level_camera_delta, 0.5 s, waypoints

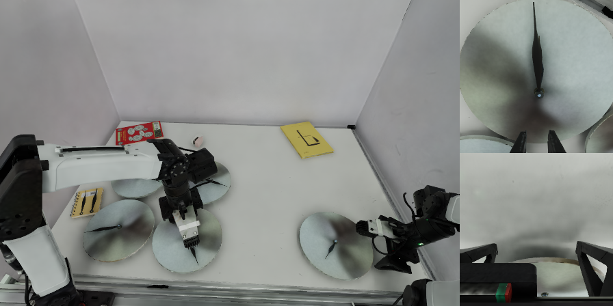R 427 666 307, -32 94 11, -29 1 -96, 96. L -120 594 354, 1 100 -1, -93 1 -36, 20. Camera 691, 0 69 73, 100 -1 0

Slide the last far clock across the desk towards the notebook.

R479506499500499506500 L447496506499453501498
